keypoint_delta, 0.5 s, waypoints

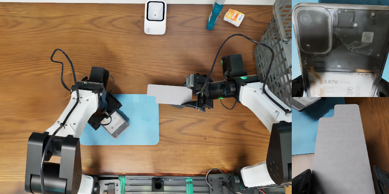R 135 808 267, -82 57 6, 8 1 100, 68. L -147 870 209, 5 100 -4, 70 -1 71, 75. Camera 919, 0 95 31, 100 0 0

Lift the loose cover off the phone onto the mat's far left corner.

R500500500501501511499501490 L462485453506500448478501559
